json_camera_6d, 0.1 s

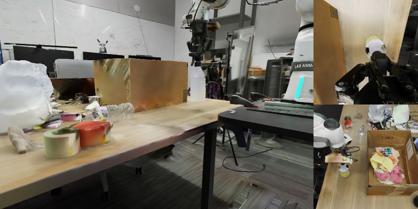R 209 -233 915, 0 99 16, 70 11 -71, 26. Camera 199, 0 -98 -18
{"arm": {"position": [0.209, -0.233, 0.915], "rotation": [0.716, -0.112, 0.689, 0.699, 0.112, -0.707], "gripper": 0.026}}

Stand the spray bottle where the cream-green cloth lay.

{"arm": {"position": [0.232, -0.243, 0.949], "rotation": [0.734, -0.125, 0.668, 0.679, 0.135, -0.721], "gripper": 0.000}}
